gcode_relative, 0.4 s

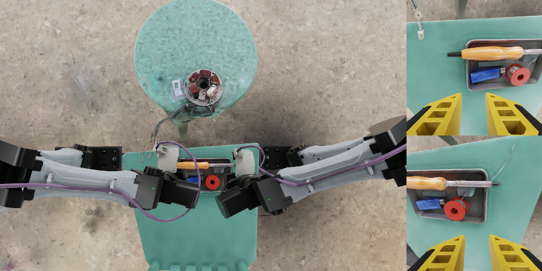R -73 -130 63, 0 19 -98, 0 -98 -19, 24. L -58 47 61, 4 -16 -99, 2 -99 16, 24. Camera 12 -22 854, 7 -2 -100, -1 -100 2

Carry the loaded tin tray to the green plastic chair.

T1 G91 G1 X-0.1 Y-0.4 Z-0.3 A0.1 B-0.1 C0.0 S24.7
T2 G91 G1 X-0.3 Y-0.4 Z0.6 A-0.1 B-0.1 C0.0 S24.6
